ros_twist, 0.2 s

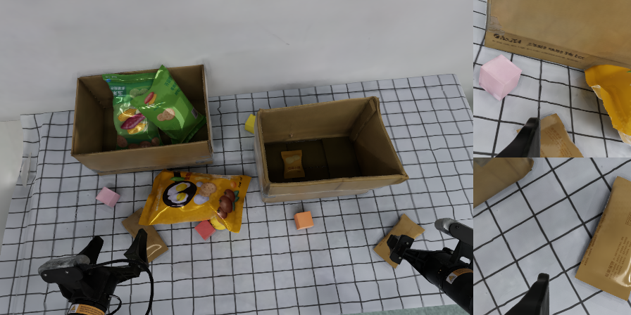R 189 -331 121, 42 -9 -90, -46 -88 -12, 100. L 250 271 136, 87 -15 -46, 2 -94 34, 100. Camera 176 45 759, 35 -3 -93, -6 -100 1

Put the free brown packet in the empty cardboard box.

right_twist: {linear: {x: 0.018, y: -0.018, z: -0.022}, angular: {x: 0.23, y: 0.49, z: -0.40}}
right_gripper: {position: 0.100}
left_twist: {linear: {x: 0.040, y: -0.013, z: 0.000}, angular: {x: -0.46, y: 0.36, z: -0.11}}
left_gripper: {position: 0.100}
